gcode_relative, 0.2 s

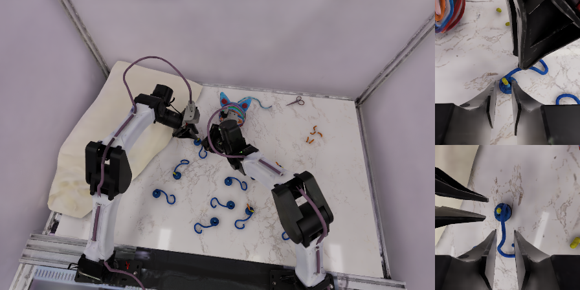R 457 30 55, 62 54 -57, 19 -81 -56, 22. L 483 74 66, -6 -84 -53, -100 7 0, 19. Camera 54 -30 864, 44 2 -90, 6 -100 1

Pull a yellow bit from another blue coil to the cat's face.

T1 G91 G1 X-0.1 Y4.2 Z-4.7 A0.0 B0.0 C0.0 S21.5
T2 G91 G1 X0.1 Y0.0 Z0.0 A0.0 B0.0 C0.0 S19.5
